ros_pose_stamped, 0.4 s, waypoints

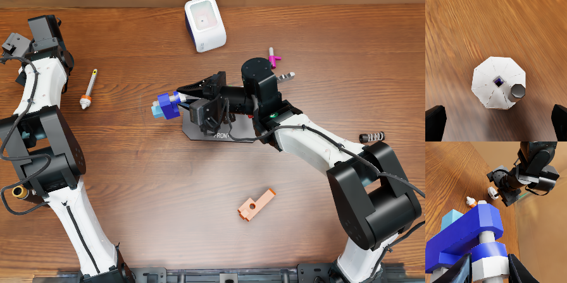R 392 100 175, 23 94 -24, 61 5 79, 28. L 530 492 64, 29 65 -70, 91 -41 -1, 84. Camera 49 44 896, 31 -1 -95, -2 -100 0
right_pose: {position: {x: 0.3918, y: 0.0998, z: 0.1752}, orientation: {x: -0.328, y: -0.716, z: -0.606, w: 0.116}}
right_gripper: {position: 0.0280}
left_pose: {position: {x: 0.5298, y: 0.4924, z: 0.0642}, orientation: {x: -0.776, y: -0.498, z: -0.323, w: 0.211}}
left_gripper: {position: 0.0841}

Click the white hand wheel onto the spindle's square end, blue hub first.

right_pose: {position: {x: 0.3888, y: 0.1110, z: 0.1739}, orientation: {x: -0.331, y: -0.714, z: -0.606, w: 0.118}}
right_gripper: {position: 0.0000}
left_pose: {position: {x: 0.5297, y: 0.4925, z: 0.0643}, orientation: {x: -0.776, y: -0.498, z: -0.324, w: 0.211}}
left_gripper: {position: 0.0843}
